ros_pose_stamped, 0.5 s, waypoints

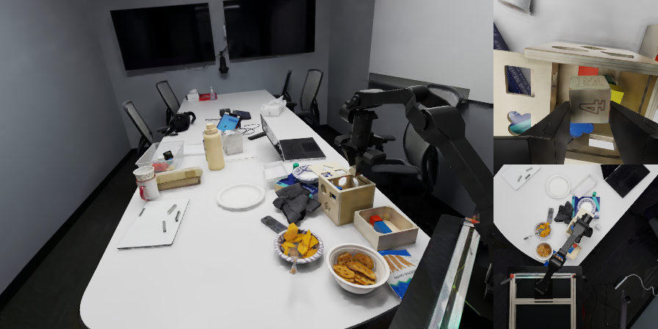R 417 -280 184, 9 -4 -100, -90 42 -9, 26. Camera 83 550 602, 67 -62 -41, -71 -70 -10
pose: {position: {x: 0.4171, y: -0.2798, z: 0.1840}, orientation: {x: -0.536, y: 0.843, z: -0.038, w: 0.027}}
gripper: {position: 0.0265}

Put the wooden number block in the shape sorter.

pose: {position: {x: 0.4172, y: -0.2816, z: 0.1600}, orientation: {x: -0.536, y: 0.843, z: -0.038, w: 0.027}}
gripper: {position: 0.0206}
